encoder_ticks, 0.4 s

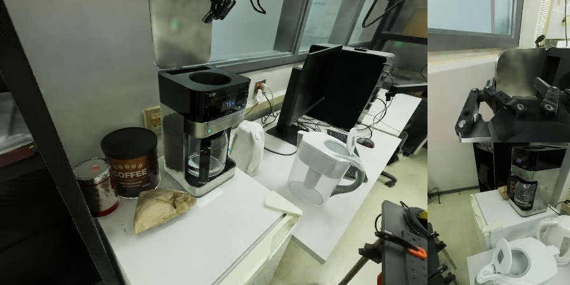R joints -1 26 4 -74 -20 150 -64, 865 8 646, 77 -13 -63, -62 11 -78, 88. Camera 436 523 645, 46 -70 -55, -81 -59 8
2036,2348,2089,1201,1816,3753,1316,88

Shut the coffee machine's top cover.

2076,2241,2049,1033,1758,3794,1409,88
